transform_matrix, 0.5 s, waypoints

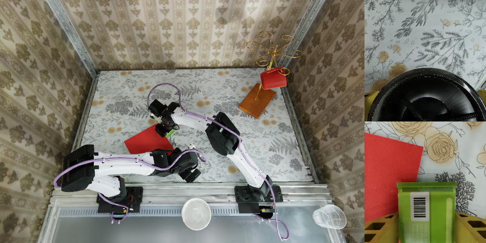R 324 115 14, 20 19 -96, 73 -69 1, 48. L 118 -4 73, 33 -40 -85, -77 -64 0, 93. Camera -160 6 933, 50 2 -87, 0 -100 -2
right matrix: 0.657 0.728 0.195 0.324 0.702 -0.685 0.193 0.115 0.274 0.010 -0.962 0.014; gripper: 0.048
left matrix: 0.550 -0.766 0.332 0.118 -0.654 -0.642 -0.399 -0.004 0.519 0.003 -0.855 0.073; gripper: 0.093

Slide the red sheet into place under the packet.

right matrix: 0.545 0.818 0.183 0.320 0.775 -0.575 0.262 0.150 0.320 -0.001 -0.947 0.019; gripper: 0.045
left matrix: 0.551 -0.767 0.329 0.118 -0.653 -0.642 -0.402 -0.004 0.519 0.006 -0.855 0.073
